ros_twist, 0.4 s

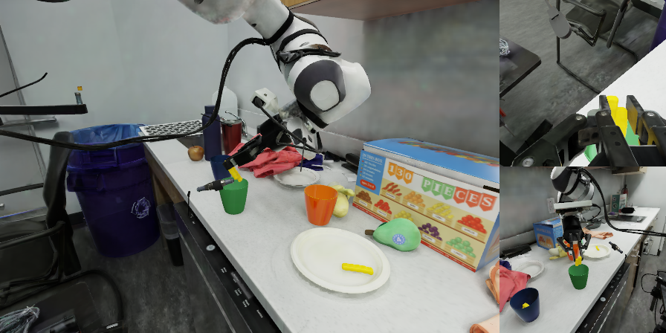R 540 126 135, -47 68 -57, 83 56 -1, 23. Camera 178 -342 357, 63 69 -37, 73 -68 -1

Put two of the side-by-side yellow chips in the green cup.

twist: {linear: {x: -0.001, y: 0.000, z: -0.051}, angular: {x: 0.00, y: 0.00, z: 0.00}}
gripper: {position: 0.000}
